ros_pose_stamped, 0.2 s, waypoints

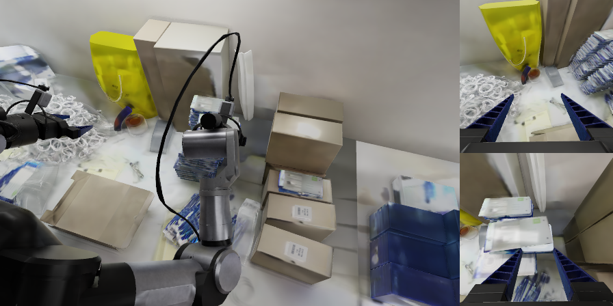R 552 -275 259, 73 11 -67, 10 -99 -5, 64. L 441 219 282, 82 -13 -56, -16 -99 0, 103. Camera 44 -438 918, 55 17 -82, 29 -96 0
right_pose: {position: {x: 0.5524, y: -0.2754, z: 0.2589}, orientation: {x: -0.914, y: -0.037, z: -0.402, w: 0.043}}
right_gripper: {position: 0.0644}
left_pose: {position: {x: 0.4406, y: 0.2186, z: 0.2820}, orientation: {x: 0.881, y: -0.068, z: 0.467, w: 0.038}}
left_gripper: {position: 0.1034}

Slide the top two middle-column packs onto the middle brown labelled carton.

right_pose: {position: {x: 0.5507, y: -0.2773, z: 0.2596}, orientation: {x: -0.914, y: -0.035, z: -0.402, w: 0.043}}
right_gripper: {position: 0.0499}
